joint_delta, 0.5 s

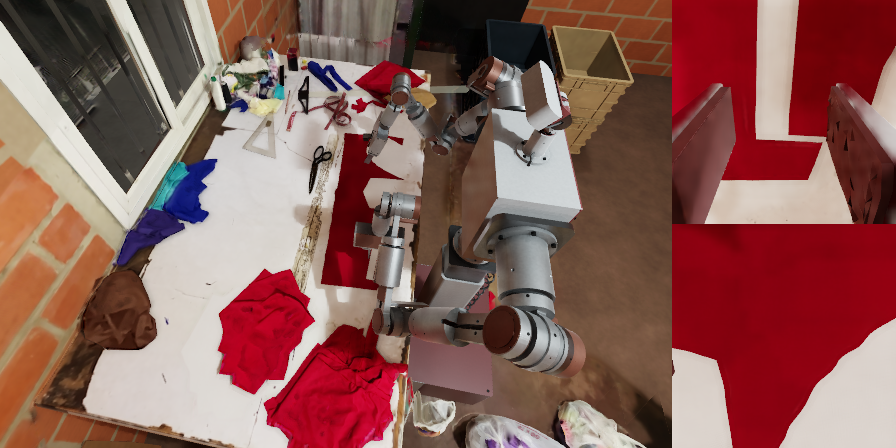R joints 114 -69 -81 -117 24 125 3, 390 -426 91, 29 1 -96, 0 -100 -1, 84. L joints -115 -106 165 -106 -25 125 -1, 303 40 85, 0 -1 -100, -100 -4 0, 33. Camera 321 656 1183, 10 -54 -83, -98 -19 0

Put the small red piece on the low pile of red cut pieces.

L558441506555583503571498
